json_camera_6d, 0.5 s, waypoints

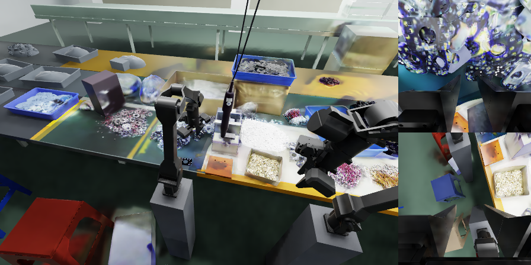R 292 132 540, -37 67 65, 47 -47 75, 53. L -22 15 984, 4 72 69, 71 -51 48, 31. Camera 715, 0 -73 -68
{"right": {"position": [0.292, 0.132, 0.540], "rotation": [-0.805, -0.576, 0.138, 0.466, -0.474, 0.747], "gripper": 0.053}, "left": {"position": [-0.022, 0.015, 0.984], "rotation": [-0.700, -0.473, 0.535, 0.713, -0.508, 0.483], "gripper": 0.031}}

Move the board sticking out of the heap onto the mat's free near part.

{"right": {"position": [0.292, 0.132, 0.540], "rotation": [-0.806, -0.576, 0.138, 0.467, -0.474, 0.747], "gripper": 0.052}, "left": {"position": [-0.020, 0.028, 0.997], "rotation": [-0.695, -0.475, 0.540, 0.718, -0.506, 0.479], "gripper": 0.030}}
